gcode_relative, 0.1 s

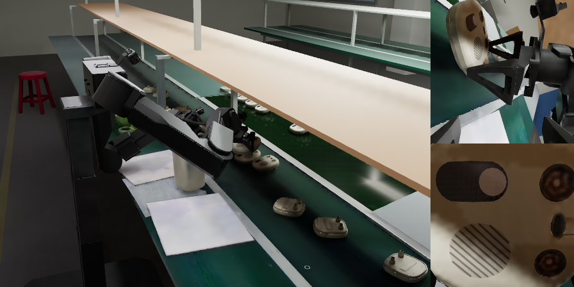R 483 -107 166, 46 16 -87, 55 -83 14, 99. L 388 41 211, 53 -84 -7, -33 -28 90, 59. Camera -245 -1646 804, 35 87 -34, 93 -37 0

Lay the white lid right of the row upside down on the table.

T1 G91 G1 X-7.8 Y2.8 Z3.4 A1.2 B-0.2 C0.9 S92.5
T2 G91 G1 X1.3 Y-2.4 Z0.0 A0.0 B0.0 C-0.1 S58.5
